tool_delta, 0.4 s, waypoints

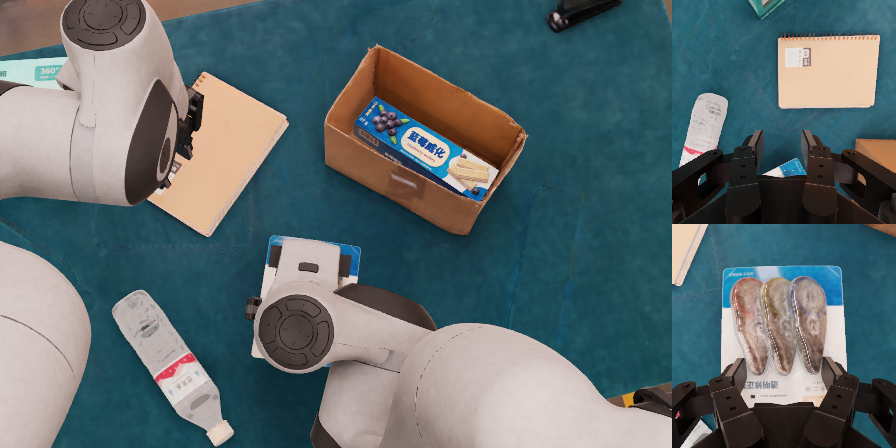R -38 1154 245, -1 96 26, 99 4 -13, 66. L -192 1007 390, 0 100 -1, 55 1 84, 35. Camera 1252, 0 95 30, 100 0 0

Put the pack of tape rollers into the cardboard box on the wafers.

R553517417501491543460 L500500500500500500501
